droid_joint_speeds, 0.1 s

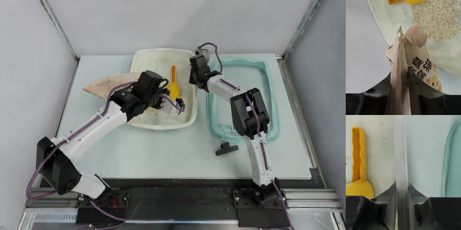R joints 25 132 104 -11 15 24, 560 -72 69, 78 9 -62, -1 -99 -16, 14. L joints -39 85 76 -36 -14 82, 362 108 244, 69 -26 -68, -60 32 -73, 18. Camera -174 5 949, 51 3 -86, 1 -100 -3

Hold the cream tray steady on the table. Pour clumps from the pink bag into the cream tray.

[0.00, 0.00, 0.00, 0.00, 0.00, 0.00, 1.00, -0.04, 0.03, 0.08, 0.13, -0.13, -0.21, 1.00]
